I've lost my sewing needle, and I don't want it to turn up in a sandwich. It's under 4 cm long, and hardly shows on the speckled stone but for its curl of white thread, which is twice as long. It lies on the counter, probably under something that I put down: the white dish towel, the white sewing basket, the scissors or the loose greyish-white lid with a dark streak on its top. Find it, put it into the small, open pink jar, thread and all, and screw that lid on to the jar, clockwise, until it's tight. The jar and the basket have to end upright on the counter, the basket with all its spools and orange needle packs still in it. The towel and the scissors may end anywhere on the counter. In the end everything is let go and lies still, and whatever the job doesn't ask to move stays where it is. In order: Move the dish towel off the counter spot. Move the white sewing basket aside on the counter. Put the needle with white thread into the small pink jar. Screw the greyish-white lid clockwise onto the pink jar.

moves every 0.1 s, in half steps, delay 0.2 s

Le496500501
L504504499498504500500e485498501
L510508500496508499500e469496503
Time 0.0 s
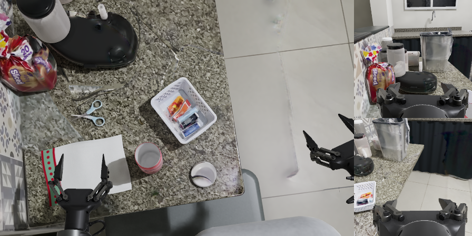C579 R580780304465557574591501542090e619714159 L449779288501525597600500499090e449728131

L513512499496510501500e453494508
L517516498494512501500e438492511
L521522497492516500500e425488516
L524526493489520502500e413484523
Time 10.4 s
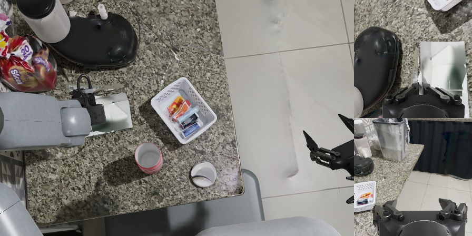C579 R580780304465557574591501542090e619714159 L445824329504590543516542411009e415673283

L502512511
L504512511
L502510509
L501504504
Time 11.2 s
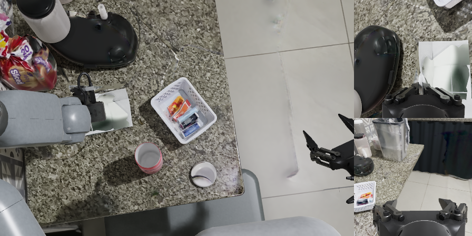C579 R580780304465557574591501542090e619714159 L445827332504590544516543411009e416676285

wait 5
L500500500502500500531
L500500500502500500531
L500502498500500500526
L500502498500500500509
hold
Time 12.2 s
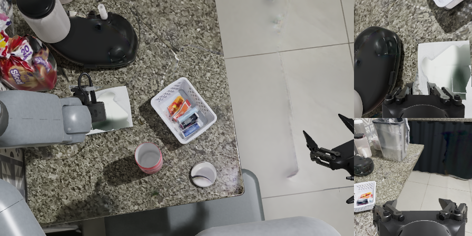C579 R580780304465557574591501542090e619714159 L445827332504589544516543411034e416676285

hold
hold
hold
L499460477
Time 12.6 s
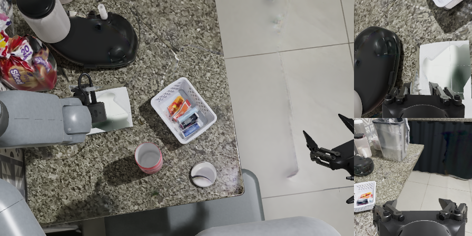C579 R580780304465557574591501542090e619714159 L445828332504589544516543411039e416676284

L498420456
L505426442502492490500
L513454433504486480500
L510480439500488482500
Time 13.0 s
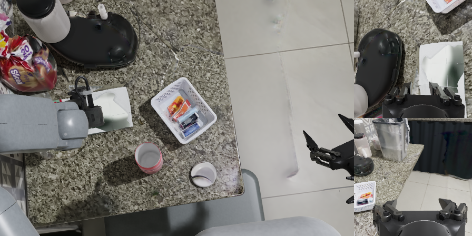C579 R580780304465557574591501542090e619714159 L445820328504589545516544411039e414670281

L515490442503488478500
L520496439506484473500
L510504447500488482500
L513504450500488482500
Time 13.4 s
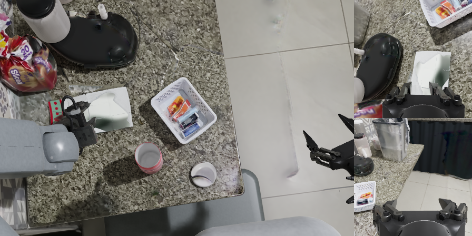C579 R580780304465557574591501542090e619714159 L448813317514586550532544416039e403667272

L519498445506482475500
L519504418505480470500
L522504419505480468500
L522504421503480468500
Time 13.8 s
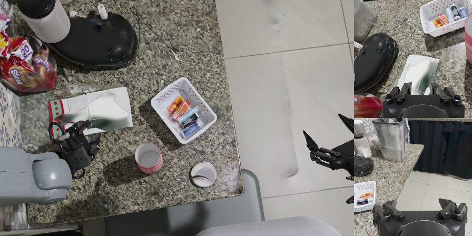C579 R580780304465557574591501542090e619714159 L451813306522581554548540422039e393673264

L522504421503480470500
L529504429505480470500
L535506434503480468500
L543508444503480468500
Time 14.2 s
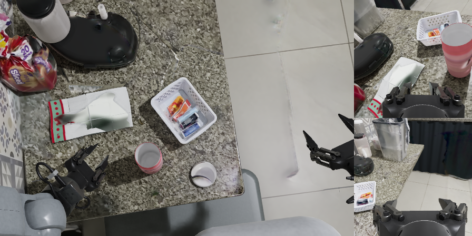C579 R580780304465557574591501542090e619714159 L456813292531572562566531431039e384684253

L550510452505480470500
L549510458504482472500
L541510464503484476500
L531510472502486482500e519560523
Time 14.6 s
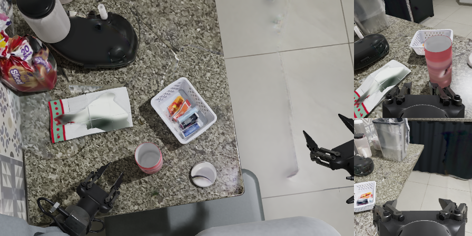C579 R580780304465557574591501542090e619714159 L466813282537562569580517442039e381698248

L518508484500494490500e523534534
L517506487502496492500
L513504489502494492500
L518506484500494490500
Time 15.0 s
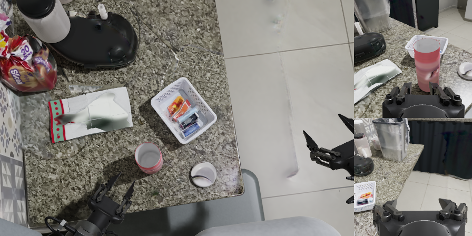C579 R580780304465557574591501542090e619714159 L471814277538556574586508449039e384709251

L513504489502496492500e517528516
L510506490501496494500e520524521
L512506491501496494500
L510504490501496494500
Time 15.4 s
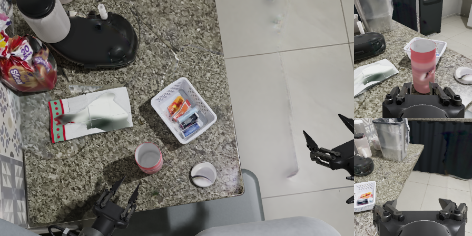C579 R580780304465557574591501542090e619714159 L474814275539552576588504453039e387715254

L513504489501500494500e559522567
L504506491
L501506494
L498502500
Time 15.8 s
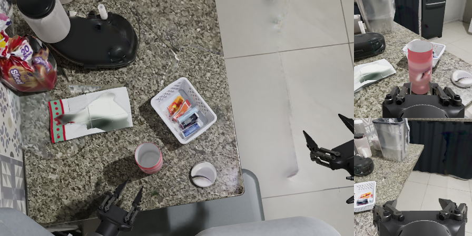C579 R580780304465557574591501542090e619714159 L476814274539550578589500455039e395719263

L498502500
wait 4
R498500502e503500503
R495500505500498502500e516498512
R485502511499494504500e531494526
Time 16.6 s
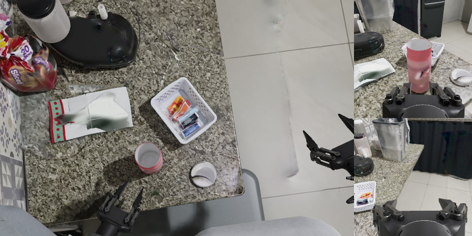C579 R581780304465557574591501542090e620714159 L476815273539550577589500455039e397720265

R481506518497492505500e548492542
R474508523494492507500e561488557
R467508527494490507500e570484571
R458512530492486506500e577480587
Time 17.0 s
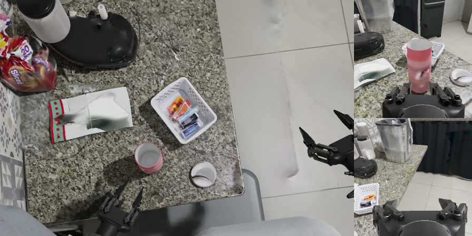C579 R578780307461556573589505545090e626713165 L476815273539550577589500455039e397720265

R454516531490484506500e579476604
R447520533488484506500e577472620
R443524534487484505500e572468635
R437528533485484505500e564464650
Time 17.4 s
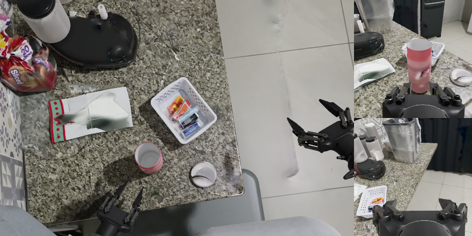C579 R570782313452558566585513550090e640709182 L476815273539550577589500455039e397720265

R435534532483484502500e552460661
R432540530482484500500e537458672
R430542527480484496500e519458677
R427546522479486493500e501458679
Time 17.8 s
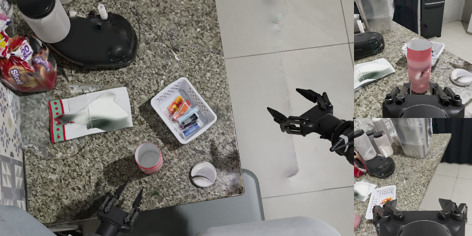C579 R559787320444562555580523555090e651703210 L476815273539550577589500455039e397720265

R426546520479486491500e483458677
R425548514482486490500e465460673
R428548510482488488500e450460665
R433548507483488484500e436460656
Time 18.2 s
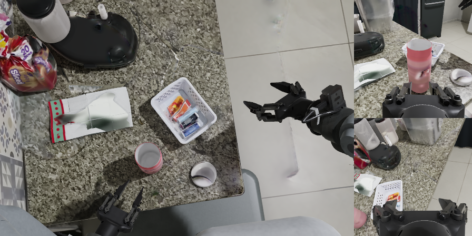C579 R545795325443571542577529557090e650695243 L476815273539550577589500455039e397720265

R435544508486488482500e425466643
R438544500487490483500e418470627
R444540495489492483500e415472612
R450538493491492484500e415476596
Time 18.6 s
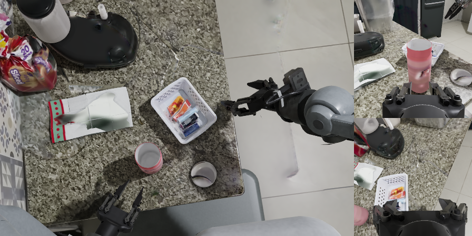C579 R533804326449581530577528557090e639688272 L476815273539550577589500455039e397720265

R457534492493492486500e420480580
R463528492495494487500e428484564
R473524492494496488500e439488550
R477516493496496491500e453492535
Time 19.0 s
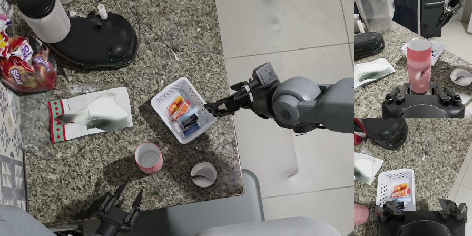C579 R524811325456587523578524558090e624684289 L476815273539550577589500455039e397720265

R490512500499498494500e471496520
R494506499e488498509
hold
hold
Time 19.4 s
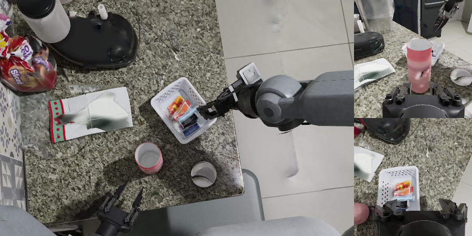C579 R521813324460589520578521559090e616682295 L476815273539550577589500455039e397720265

hold
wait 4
R495516505500500500460
R488532508500498500460
R482540506498498500460
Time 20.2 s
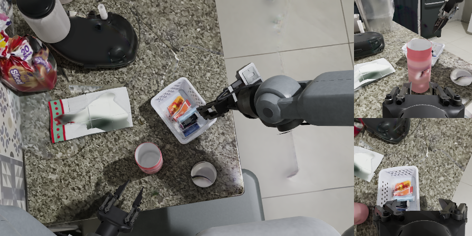C579 R521814325461590520578521559085e615682296 L476815273539550577589500455039e397720265

R482540508500498500467
R487524505500500502479
R487522501500498500489
R487520505
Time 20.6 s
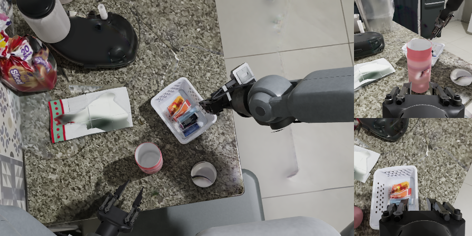C579 R518821326461590520578521559036e610687299 L476815273539550577589500455039e397720265

R485522505
R489514504
R489510502
R491510504
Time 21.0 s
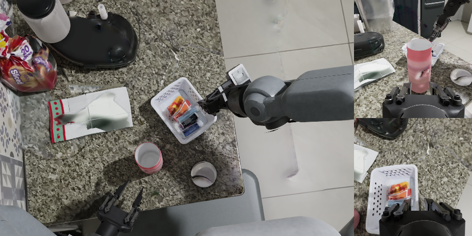C579 R517826327461590520578521559029e607689301 L476815273539550577589500455039e397720265

R491510502
R491510502
R489510502
R491510504
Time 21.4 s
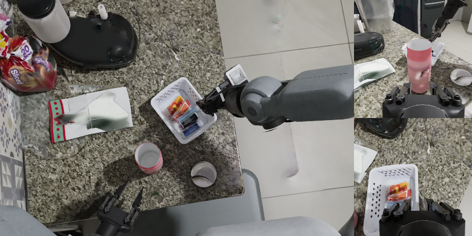C579 R516828327461590520578521559029e606691302 L476815273539550577589500455039e397720265

R491506502
R493502503
R496498501
R498498502
